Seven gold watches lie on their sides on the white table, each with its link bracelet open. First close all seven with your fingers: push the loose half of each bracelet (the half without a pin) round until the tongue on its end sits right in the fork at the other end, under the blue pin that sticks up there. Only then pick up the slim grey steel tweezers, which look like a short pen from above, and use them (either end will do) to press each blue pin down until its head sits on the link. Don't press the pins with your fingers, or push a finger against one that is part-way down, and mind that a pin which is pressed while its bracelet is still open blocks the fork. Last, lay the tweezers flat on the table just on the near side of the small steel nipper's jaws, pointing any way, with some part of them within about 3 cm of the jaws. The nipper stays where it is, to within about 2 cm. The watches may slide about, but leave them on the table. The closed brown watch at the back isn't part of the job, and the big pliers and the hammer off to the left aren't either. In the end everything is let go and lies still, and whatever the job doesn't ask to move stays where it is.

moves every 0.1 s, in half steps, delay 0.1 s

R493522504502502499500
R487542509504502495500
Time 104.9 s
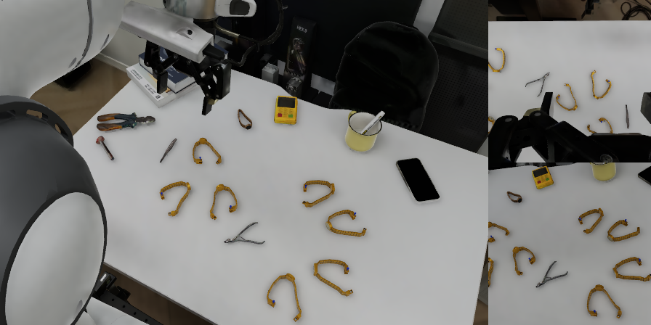C552 R477626382482597483413492548089e460544278

R479570516504504495500
R473588518506504494500
R469596518504506495500
R469598518504506495500
R469596518504506495500
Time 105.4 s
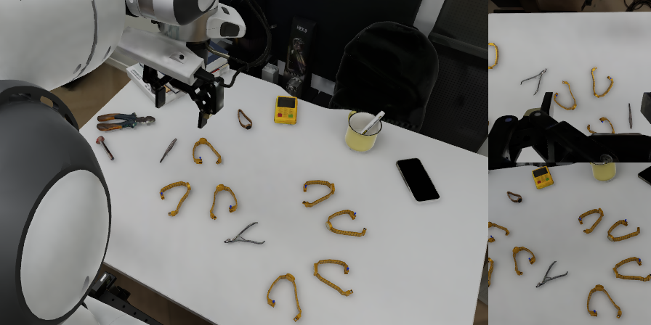C552 R474638384485598485413494549089e460544281

R469596518507506496500
R477568513505506497500
R477568513505506497500
R476570514505506497500
R471582517507506496500
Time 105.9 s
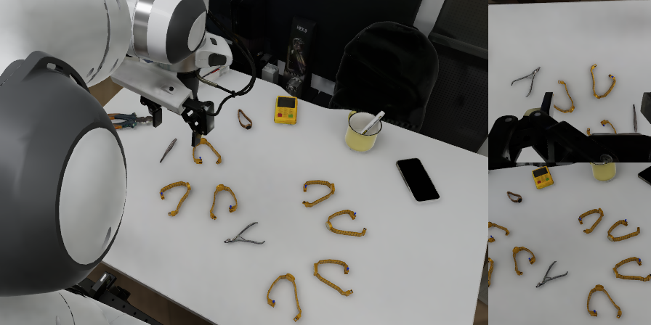C552 R470653387487598487414495550089e461544286

R469594518504506495500
R469598518504504495500
R472598519504504495500
R481570515504504495500
R483570514504504495500
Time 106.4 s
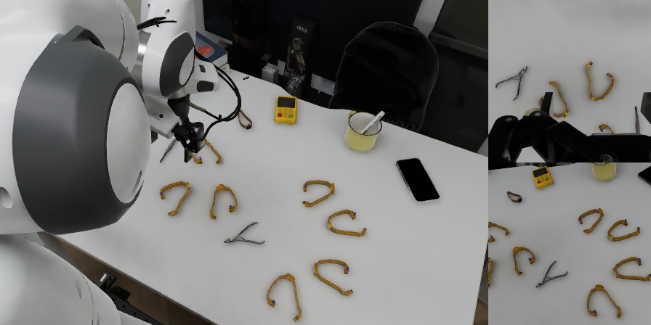C552 R464670390488599490415495552089e463545294

R482572517506504494500
R479584516504504492500
R483566511503504493500
R482570512503504493500
R481574515504504495500
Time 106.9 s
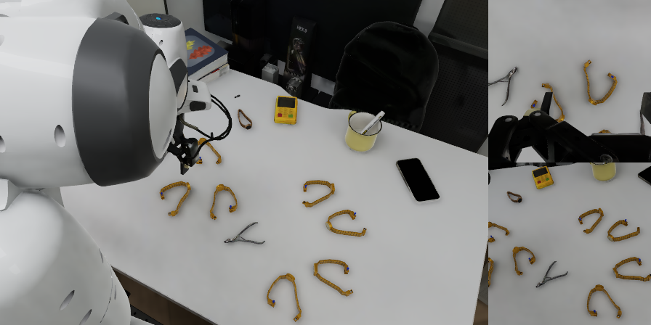C552 R461683393491599492416497554089e466547303

R478586517506504494500
R482566512
R479572512
R481576515504504495500
R479586519504504495500
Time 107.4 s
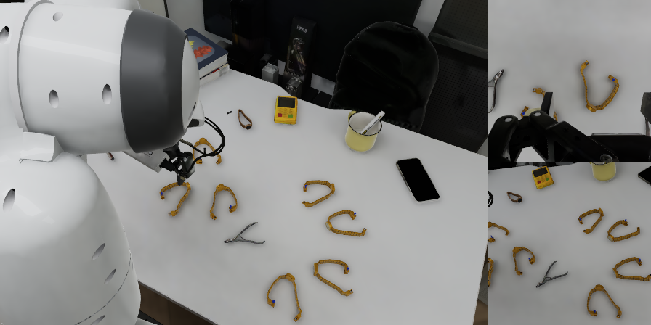C552 R457696395493600494416497555089e468551314

R477596520504504495500
R478600522504504495500
R481602525504504495500
R483598525504504495500
R487588523504504495500
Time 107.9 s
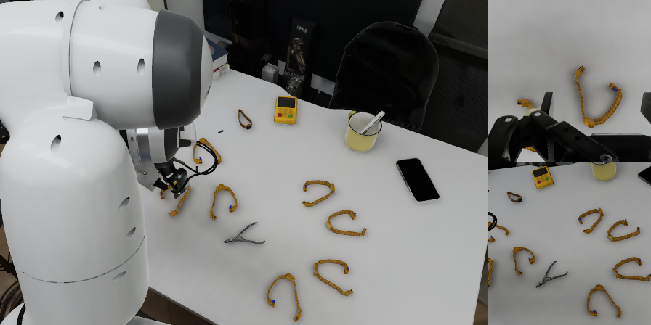C552 R453713397495600496417498556089e469558327

R491574523504504495500
R494560521504504495500
R496548519504504495500
R498538516504502495500
R499524513
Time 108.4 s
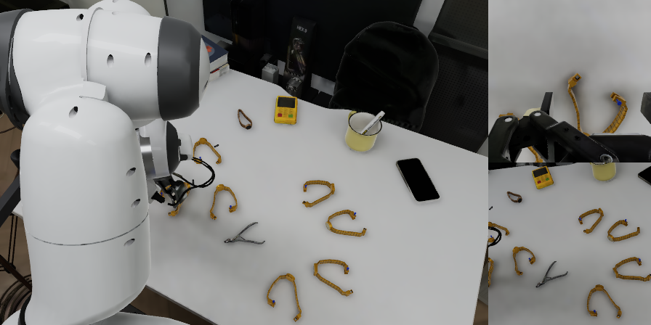C552 R451725398497600497418499557089e468567337

R501520512
R502518511505502497500
R504518509505504497500
R503522508504504495500
R503522508504502495500
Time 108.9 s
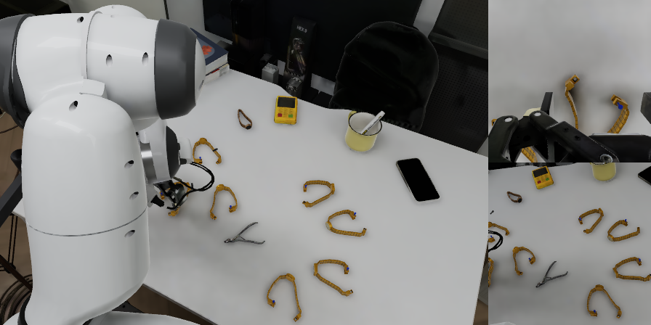C552 R451729399498600498419499558089e466569339

R501518509
R501512509
R503506508
R504502507
R504502507
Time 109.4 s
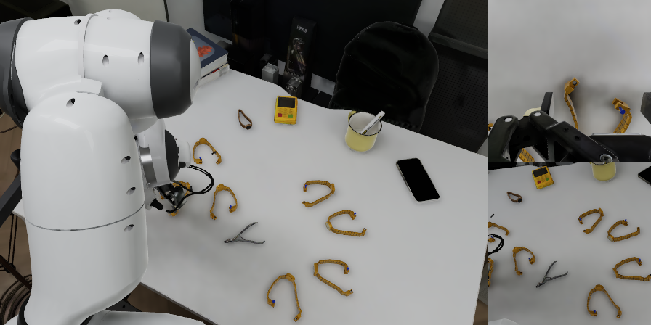C552 R450731399499600499419500558089e464571341

R503502505
hold
hold
hold
hold
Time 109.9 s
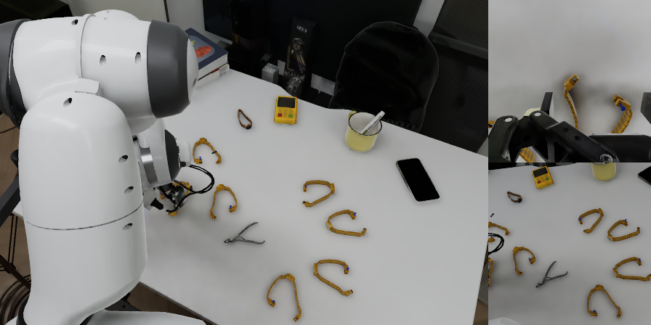C552 R451732400500600500419500559089e464571341

hold
R499504506
R497510509
R498512508
R499514506
R499518503
R499520503
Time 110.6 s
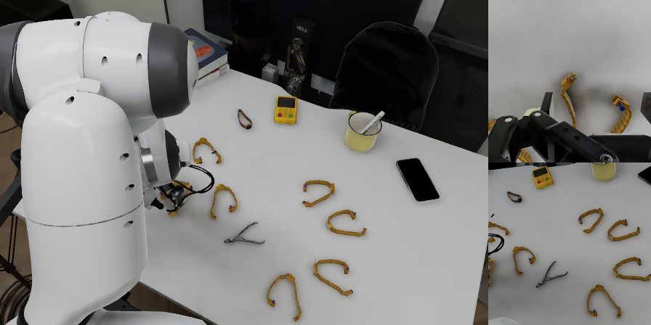C552 R451733401500600500419500559089e464573342

R498524501
R498526501
R498522501
R499516503
R499510503
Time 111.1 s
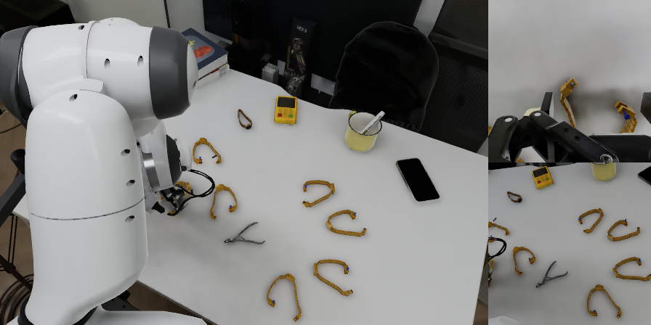C552 R451737401500600500419500559089e463576345

R501506502
R500506500
R500506500
R500510500
R500512500
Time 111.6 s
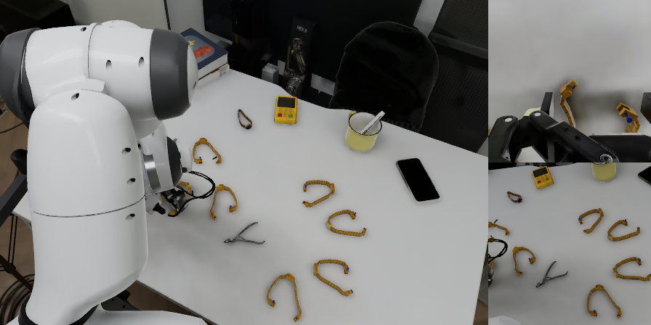C552 R451739401500600500419500559089e463577346

R500514500
R498516501
R498512501
R498510501
R498504501
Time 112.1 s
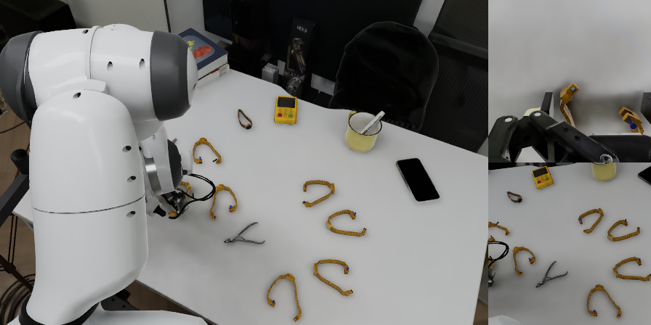C552 R451741401500600500419500559089e463579347

hold
R491502508500514500500
R484506515500530500500
R477504523500542500500
R474504527498548501500
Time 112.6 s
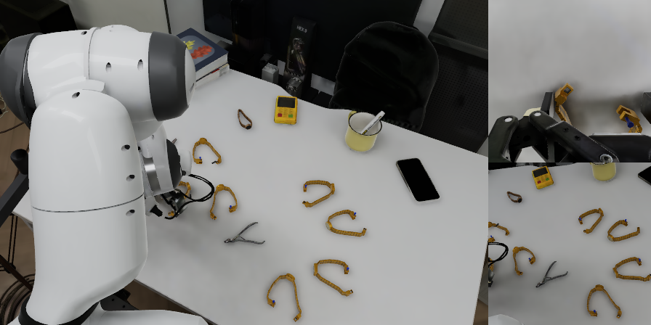C552 R450741403500600501424500565089e462579347

R481502518498536501500
R487498516496534501493
R493496512496532501493
R494494513496532501494
R496494508496526501500
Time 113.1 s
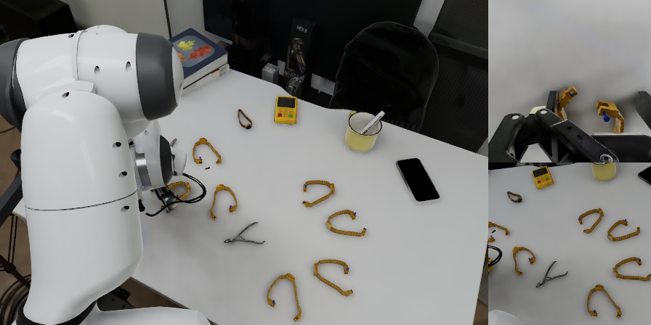C552 R446741408500600502440498580081e458581348

R498494504496532501492
R503492501494540502492
R501490497494532502482
R499488496494520502490
R497488492496510501481
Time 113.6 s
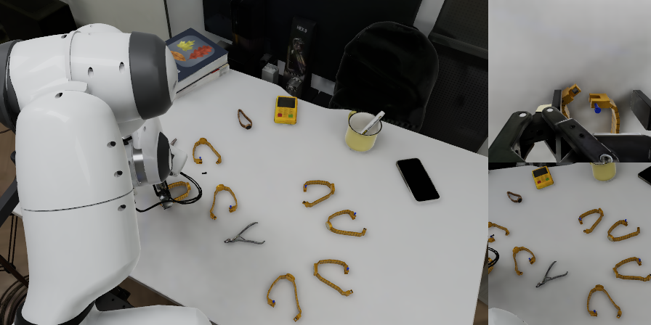C552 R447740410500600502456498590068e456581348

R498488489496506501490
R498488489496504501479
R497492488494504502487
R497492488494504502490
R498494487494504502495
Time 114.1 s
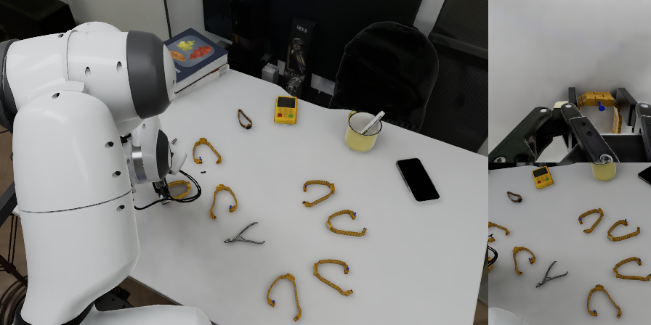C552 R447739410501600502458498591046e456580347

R498494487494504502495
R498494487496502501495
R497494488
R499494491
R500496493
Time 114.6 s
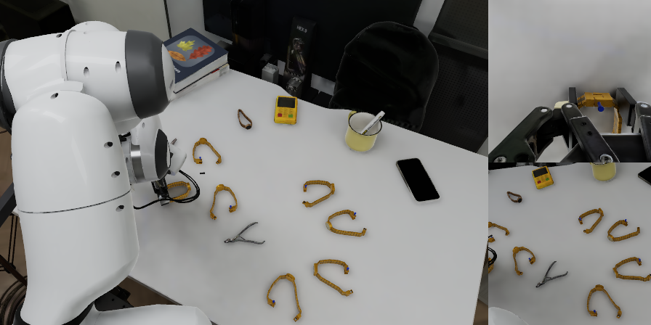C552 R446739409500600500460500592045e456580347

R501496494
R501494497500498500522
R501494497500500500522
R500494500500500500521
R501496502500500500517
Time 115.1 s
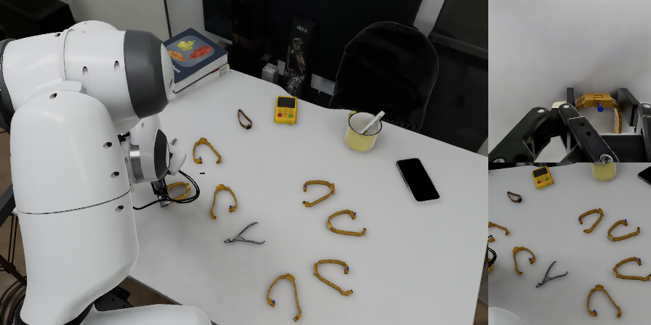C552 R446739409500600499460501592054e455579347

R501498502500500500507
hold
hold
hold
R501480502500500500523
R501458502500500500523
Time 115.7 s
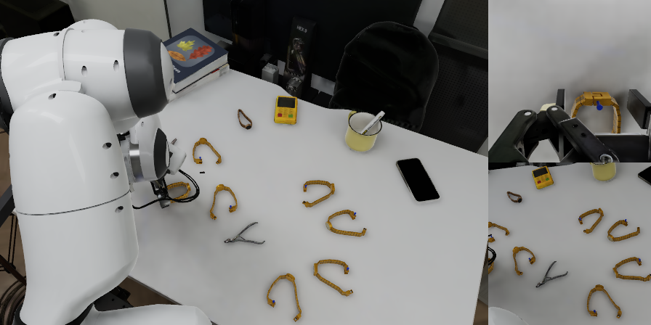C552 R446738409500600499460501591068e456578346

R523446502500502500519
R545444499501504502509
R573458497
R592472497500506500500
R592486497
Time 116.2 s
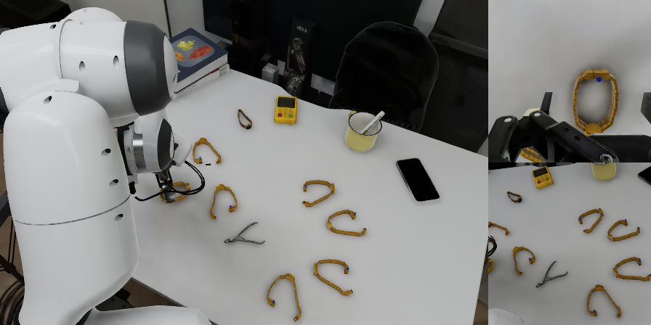C552 R453731409500600500461500592089e459574343

R590494498500506500500
R588498499
R582498501501504502500
R585498501
R589498504501504502500
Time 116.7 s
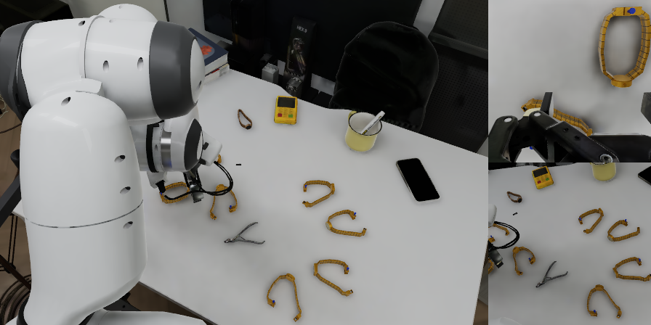C552 R470729409501600499464501593089e466572342

R582500504
R584500507501506502500
R588500509
R583500512
R587502515501504502500
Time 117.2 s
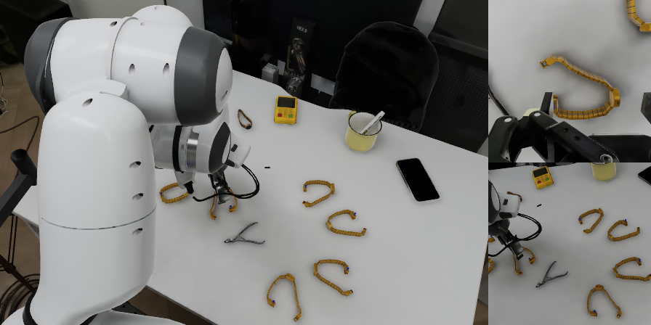C552 R487729408501600500467501594089e474572341

R589504515501506502500
R585506516
R590508517501504502500
R593512517500504500500
R589516518
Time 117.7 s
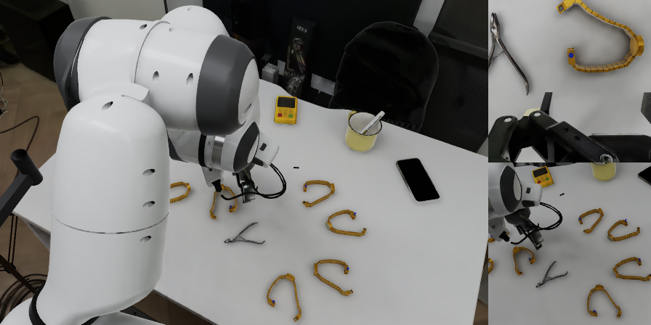C552 R503727408500600500470500595089e482572340

R591520519500504500500
R594522519501506502500
R590522520
R594522519
R597522520501504502500
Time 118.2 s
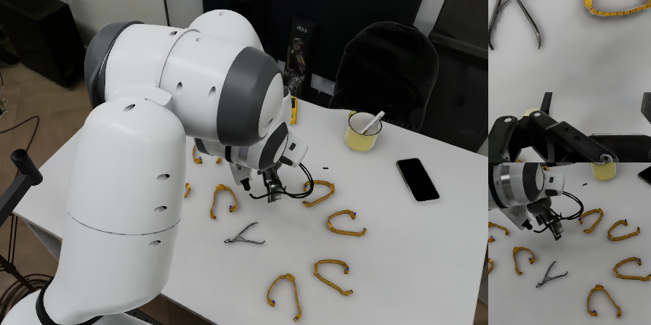C552 R519727408500600500473500596089e488574339

R590522520501506502500
R588524521
R580526519500504500500
R571528520
R553526518500504500500
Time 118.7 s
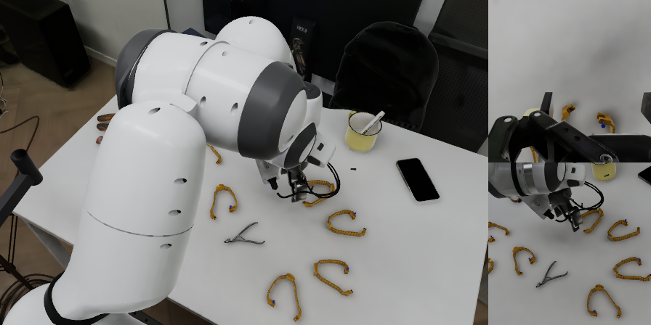C552 R534727408500600500475500597089e495577339

R545530518
R539530515
R538532513501504502500
R535532513
R530528513
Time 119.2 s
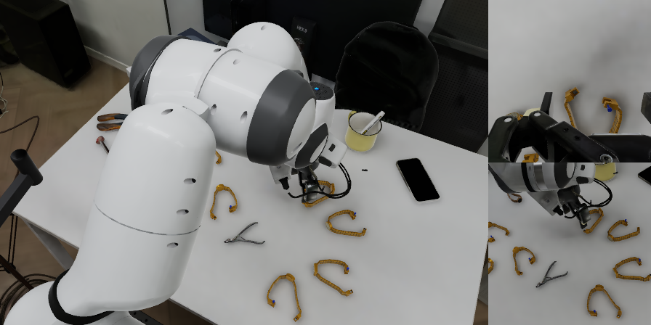C552 R541728409500600499477501597089e498580340

R526530514
R523532513
R522536512
R522536512
R519532511
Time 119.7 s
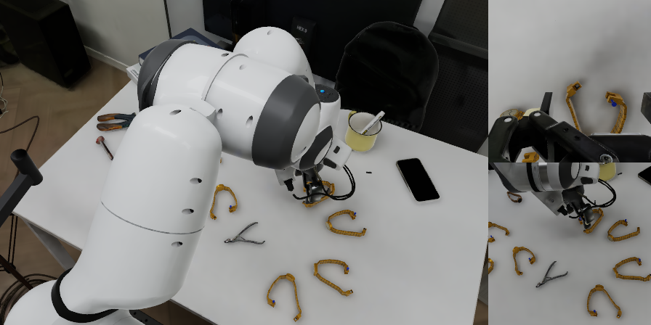C552 R543730409500600499478501598089e499582340

R518526512
R513522513
R513520513
R512520511
R512520511
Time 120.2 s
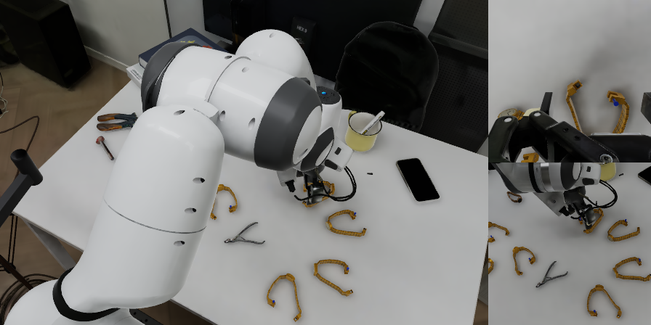C552 R544731409500600499478501598089e500584341

R511520509
R507514507
R502508506
R499502506
R497498502
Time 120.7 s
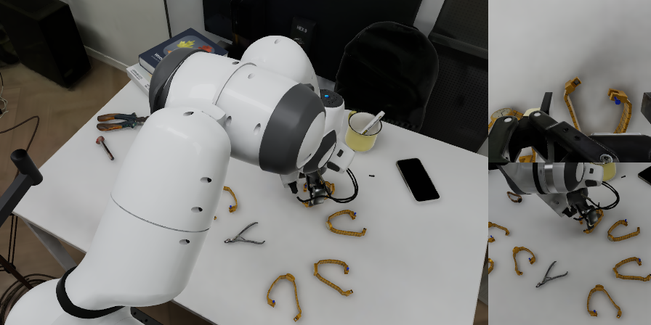C552 R546734410499600500478500598089e501586342

R497496499
R499496498
R501496497
R501496497
R501496497
R499496498
R499496498
R499496498
R499496498
R499496498
R499496498
R498496497
R498498497
R498498497
R497500495
R498500497
hold
